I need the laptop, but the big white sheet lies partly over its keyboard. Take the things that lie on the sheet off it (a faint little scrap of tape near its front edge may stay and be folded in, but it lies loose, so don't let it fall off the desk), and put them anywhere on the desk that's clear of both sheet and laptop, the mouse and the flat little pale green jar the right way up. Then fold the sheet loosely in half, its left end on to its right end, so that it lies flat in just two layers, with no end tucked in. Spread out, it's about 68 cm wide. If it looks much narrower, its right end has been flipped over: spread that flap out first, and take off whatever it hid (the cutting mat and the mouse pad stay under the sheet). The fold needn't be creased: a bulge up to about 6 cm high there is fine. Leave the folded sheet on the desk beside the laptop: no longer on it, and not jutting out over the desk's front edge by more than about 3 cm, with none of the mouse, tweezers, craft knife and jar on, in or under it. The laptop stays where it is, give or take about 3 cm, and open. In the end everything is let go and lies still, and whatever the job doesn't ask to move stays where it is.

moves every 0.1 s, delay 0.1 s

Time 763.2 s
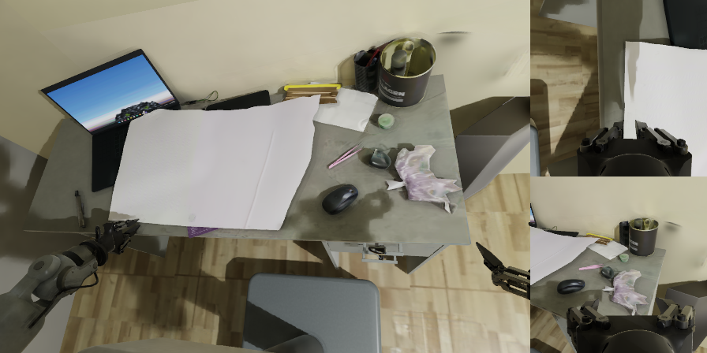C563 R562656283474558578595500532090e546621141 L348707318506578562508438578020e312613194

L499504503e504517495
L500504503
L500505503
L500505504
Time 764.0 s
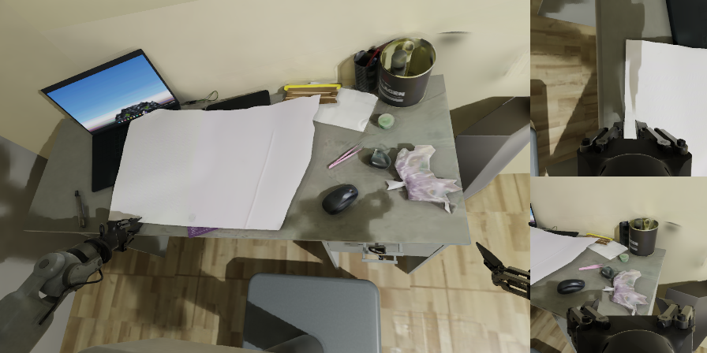C563 R562656283474558578595500532090e546621141 L348710319506578562508438578020e314621193

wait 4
L500501501
L500501501500500500481e504509496
L500501500500500500481e504509495
L501500500501500499489
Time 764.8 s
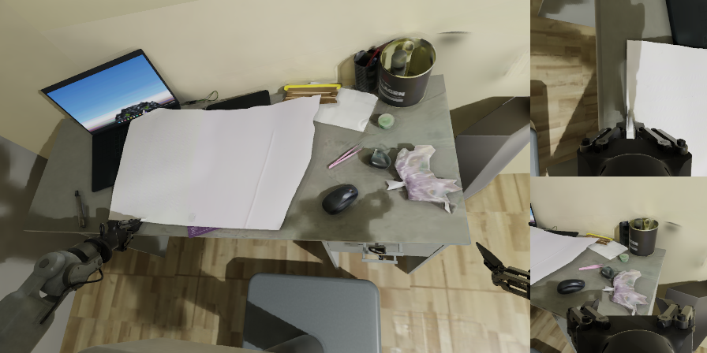C563 R562656283474558578595500532090e546621141 L347710319506578562508438578012e314622193

L501500500500500500489
L500501499500500500489
hold
hold
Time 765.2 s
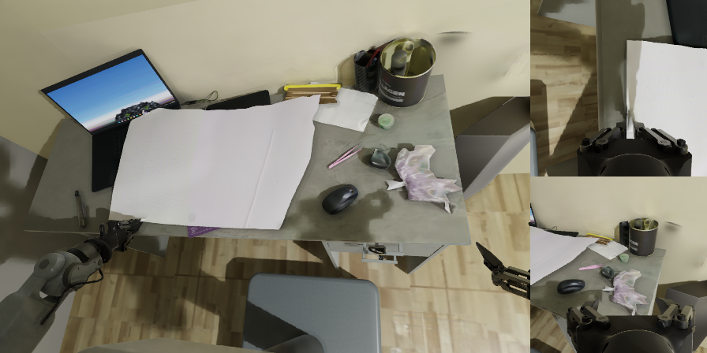C563 R562656283474558578595500532090e546621141 L347710319506578562508438578012e314622192

hold
hold
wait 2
L499500491500499500490
L498499481500497500490
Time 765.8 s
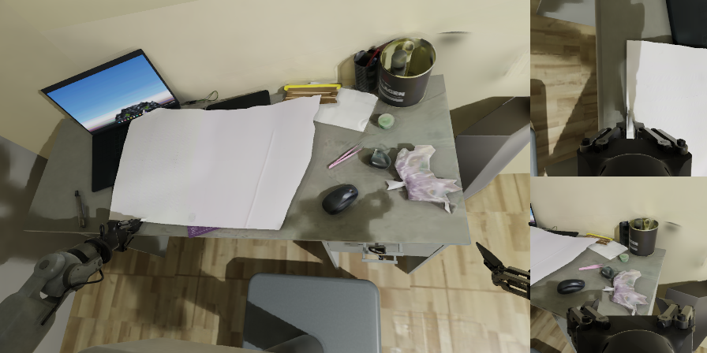C563 R562656283474558578595500532090e546621141 L347710319505578563507437577012e316623189

L498499475499497500490
L498498475500497500490e517504469
L498498475500497500490e519504468
L499499474500497500490
